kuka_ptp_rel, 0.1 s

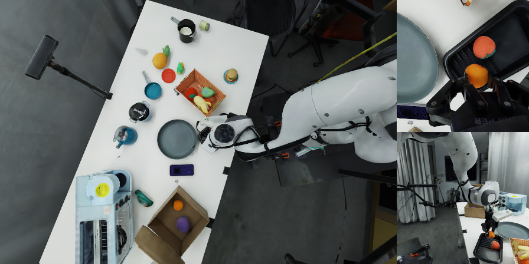R joints -29 30 20 -120 -19 149 -79, 572 -83 66, 1 -1 -100, -100 8 -1, 46. Camera 668 -52 886, -2 -10 -99, -98 18 0

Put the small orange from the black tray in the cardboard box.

PTP_REL {A1 0.09, A2 -0.41, A3 0.37, A4 0.34, A5 0.31, A6 -0.71, A7 0.06}
GRIP(4.8)
